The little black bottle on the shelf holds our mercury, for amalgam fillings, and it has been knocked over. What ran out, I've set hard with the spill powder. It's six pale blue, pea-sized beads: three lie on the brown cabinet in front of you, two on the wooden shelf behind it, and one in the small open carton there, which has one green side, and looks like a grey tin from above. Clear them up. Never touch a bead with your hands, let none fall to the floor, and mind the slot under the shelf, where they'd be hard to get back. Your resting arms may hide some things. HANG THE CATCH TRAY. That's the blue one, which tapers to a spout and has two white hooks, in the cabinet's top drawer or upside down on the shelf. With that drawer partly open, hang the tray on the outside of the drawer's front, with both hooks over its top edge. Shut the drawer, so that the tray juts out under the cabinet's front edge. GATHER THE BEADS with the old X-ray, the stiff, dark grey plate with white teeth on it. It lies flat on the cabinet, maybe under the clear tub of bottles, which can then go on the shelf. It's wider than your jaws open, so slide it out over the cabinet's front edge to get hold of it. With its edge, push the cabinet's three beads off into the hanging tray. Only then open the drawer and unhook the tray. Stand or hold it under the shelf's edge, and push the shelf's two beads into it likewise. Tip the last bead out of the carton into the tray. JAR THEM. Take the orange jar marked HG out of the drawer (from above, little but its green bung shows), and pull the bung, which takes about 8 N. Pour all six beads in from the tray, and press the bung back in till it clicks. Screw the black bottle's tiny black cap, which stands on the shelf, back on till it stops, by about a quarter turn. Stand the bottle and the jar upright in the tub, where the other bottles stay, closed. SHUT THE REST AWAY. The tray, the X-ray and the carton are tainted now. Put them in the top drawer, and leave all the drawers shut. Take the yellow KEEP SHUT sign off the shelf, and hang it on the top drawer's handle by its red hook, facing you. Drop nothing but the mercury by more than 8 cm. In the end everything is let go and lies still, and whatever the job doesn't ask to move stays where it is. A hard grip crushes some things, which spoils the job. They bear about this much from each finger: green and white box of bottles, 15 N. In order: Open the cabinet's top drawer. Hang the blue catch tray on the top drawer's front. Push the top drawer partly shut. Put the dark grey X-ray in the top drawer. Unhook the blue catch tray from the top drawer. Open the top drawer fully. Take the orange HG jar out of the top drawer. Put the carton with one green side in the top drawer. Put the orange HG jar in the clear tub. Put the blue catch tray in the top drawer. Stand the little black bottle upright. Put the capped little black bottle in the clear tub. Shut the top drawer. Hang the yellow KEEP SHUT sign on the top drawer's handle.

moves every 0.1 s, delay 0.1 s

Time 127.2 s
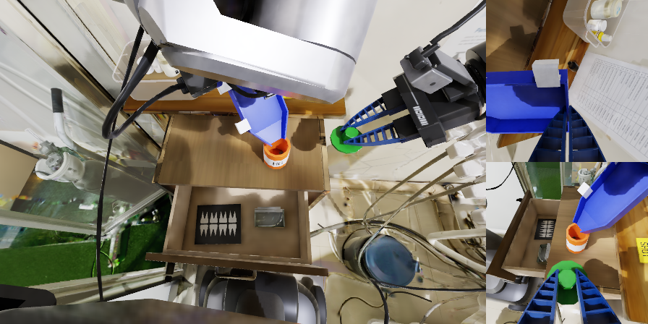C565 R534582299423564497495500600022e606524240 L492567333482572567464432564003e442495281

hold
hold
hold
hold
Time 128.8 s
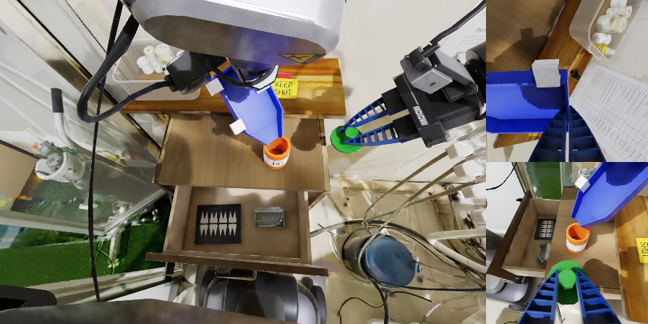C565 R534582299423564497495500600022e606524240 L487567333480577560456438565003e438495282

L485505484494492494498
L488507483496494495498
L486512475496492495498
L483515471495491495498
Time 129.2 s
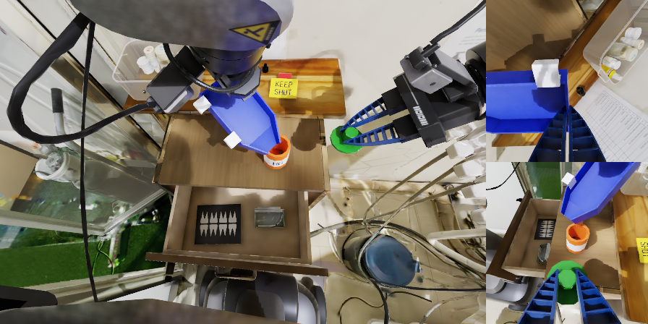C565 R534582299423564497495500600022e606524240 L478570325479585548439450562003e429495282

L489510480497495496498
L489509480497495496498
L486512475496492494498
L483515471495491494498
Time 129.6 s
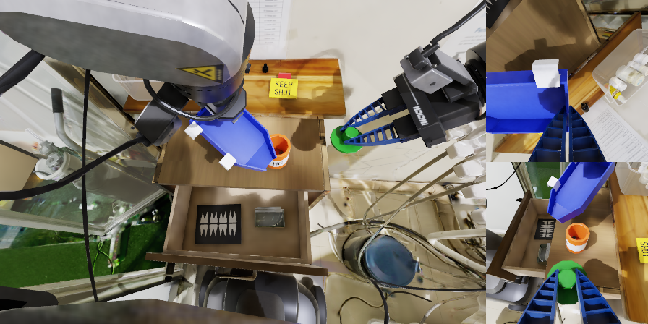C565 R534582299423564497495500600022e606524240 L472575315480589541430458557003e423495281

L489510480497494496498
R492502502 L489510480496494496498
R483503503 L486513475495492495498
R478503503 L482515471495491495498
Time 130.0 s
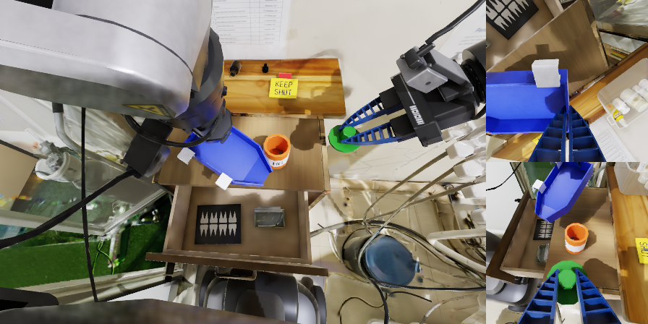C565 R532583300423564497496500600022e605524241 L466580306482592534421466551003e416496280

R485501501 L489510481497494497498
R484501502 L489512481496493498498
R480503504 L486517476494490497498
R476503503 L483519473493490498498
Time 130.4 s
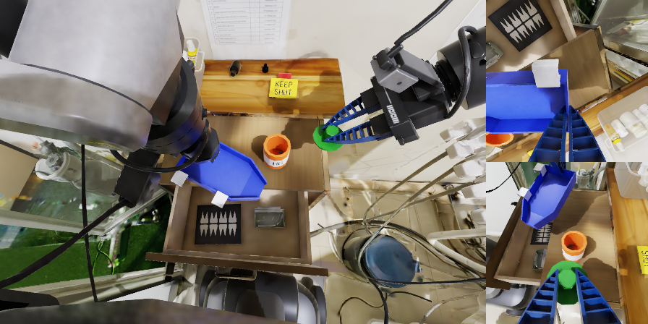C565 R525584302423564497496500600022e604526244 L461585297482595526414472542003e410498279

R486501501 L483519474493489498498
R495500499 L483521474492489498498
L484520476493490499498
L485520475493489499498
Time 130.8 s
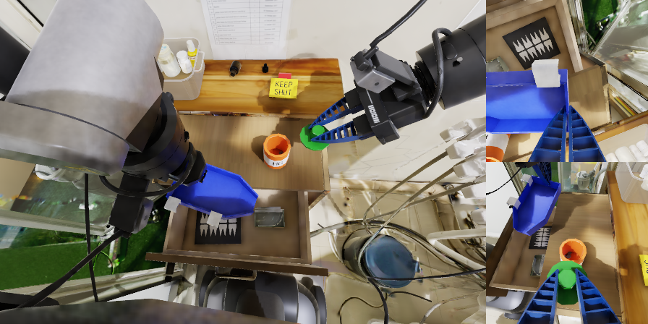C565 R520584303423564497496500600022e603527246 L453593287482597513407478530003e405501278

L484521474492489499498
L484520476493490499498
L489525483495493499498
L494532489497495499498
